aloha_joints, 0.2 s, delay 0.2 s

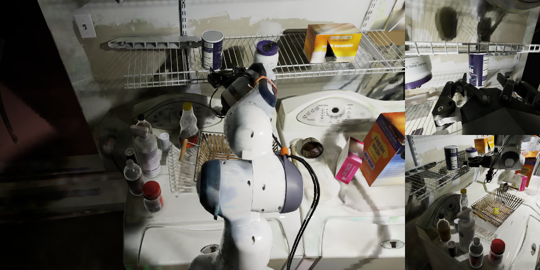R joints -17 2 10 -114 134 147 -139, 744 -49 363, 96 26 -3, -26 97 1, 87. Camera -237 114 1102, 65 -6 -76, -9 -100 1
[-0.305, 0.042, 0.172, -1.986, 2.337, 2.572, -2.427, 0.99]

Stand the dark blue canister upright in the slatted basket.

[-0.290, 0.111, 0.179, -1.923, 2.391, 2.567, -2.494, 1.00]
